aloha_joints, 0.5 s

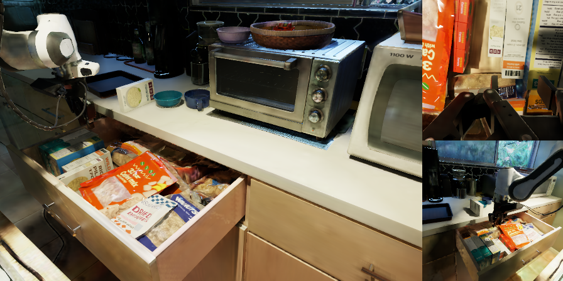R joints 7 8 25 -132 -9 141 39, 458 271 268, 4 -2 -100, 3 100 -2, 50. Camera 31 -589 673, 69 53 -49, 60 -80 -3
[0.116, 0.140, 0.428, -2.298, -0.160, 2.467, 0.679, 0.57]

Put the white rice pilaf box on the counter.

[0.125, 0.086, 0.457, -2.524, -0.109, 2.632, 0.718, 0.57]
